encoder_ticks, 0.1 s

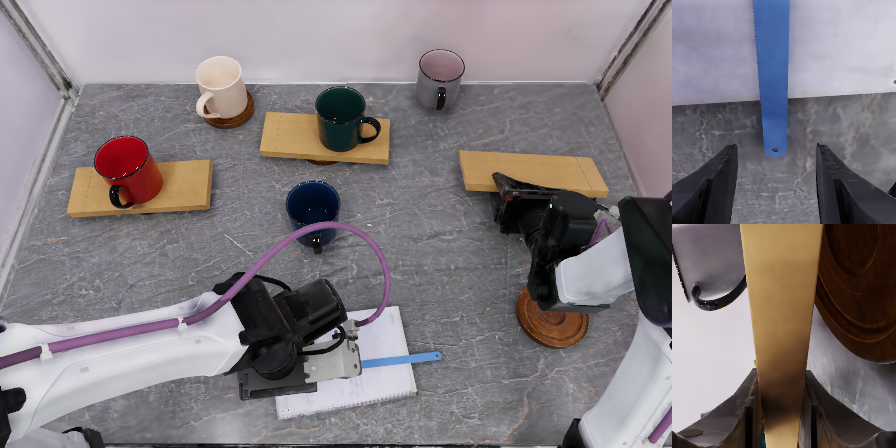R joints -3 116 34 64 0 90, 460 -291 46, 94 -4 -33, -33 3 -94, 17. L joints -58 94 54 -48 0 25, 140 109 31, 2 -2 -100, -99 -10 -2, 36. Camera 1 -5 718, 49 0 -87, 0 -100 -1
2010,3368,2431,2772,2043,3076,17,1389,3123,2658,1497,2053,2337,36

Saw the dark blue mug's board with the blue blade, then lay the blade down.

2008,3291,2451,2707,2038,3069,2,1395,3146,2634,1520,2054,2343,36
